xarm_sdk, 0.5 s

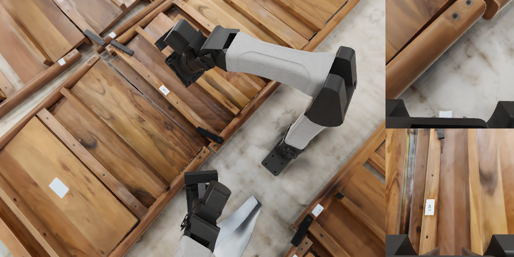R 400 -239 141, 53 0 -85, 1 -100 0, 33. L 100 10 14, 29 -29 -91, -68 -73 1, 41. Camera 146 -1 753, 20 -20 -96, -73 -69 -1
right.set_servo_cartesian([399.9, -239.2, 141.2, 179.8, -32.0, 0.7])
right.set_gripper_position(376)
left.set_servo_cartesian([100.3, 9.5, 13.7, 179.3, -24.4, -42.7])
left.set_gripper_position(467)

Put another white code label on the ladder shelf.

right.set_servo_cartesian([400.0, -239.2, 141.2, 179.8, -32.1, 0.7])
right.set_gripper_position(384)
left.set_gripper_position(78)
